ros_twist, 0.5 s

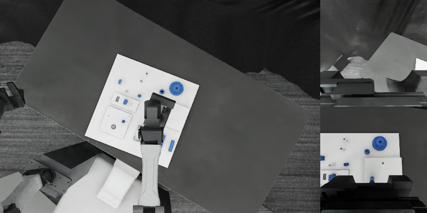R 430 -47 59, 39 3 -92, 11 -99 2, 32. L 274 451 221, 60 44 -67, 57 -82 -3, 74. Camera 442 -57 1194, 4 2 -100, 47 -88 0

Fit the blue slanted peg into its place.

right_twist: {linear: {x: 0.008, y: 0.002, z: -0.021}, angular: {x: 0.01, y: -0.01, z: 0.02}}
right_gripper: {position: 0.032}
left_twist: {linear: {x: 0.000, y: 0.000, z: 0.000}, angular: {x: 0.00, y: 0.00, z: 0.00}}
left_gripper: {position: 0.074}
